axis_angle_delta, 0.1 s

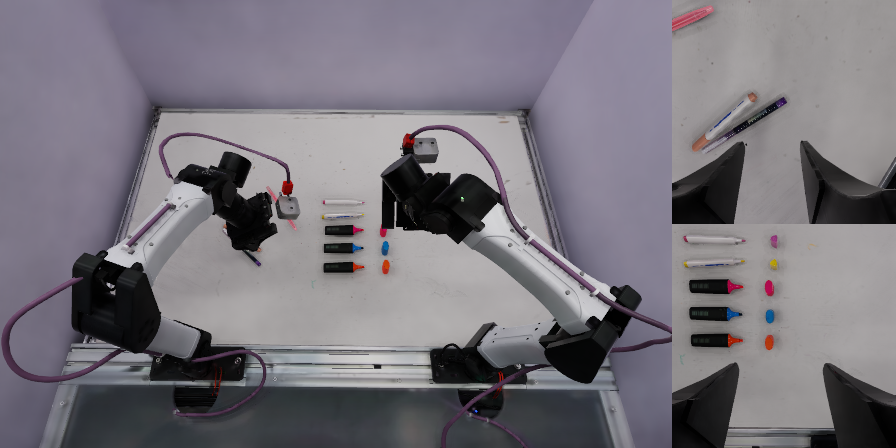R 245 -137 255, 64 1 -77, 3 -100 1, 69. L 253 191 129, 9 -37 -93, -97 -25 1, 43. Camera -157 2 954, 48 1 -88, 1 -100 0

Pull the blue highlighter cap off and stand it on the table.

right position: 0.5 -0.3 2.2; rotation: 0.05 -0.95 -0.32 4.7; gripper: 7.0
left rotation: 0.56 -0.82 0.14 0.1; gripper: 4.4
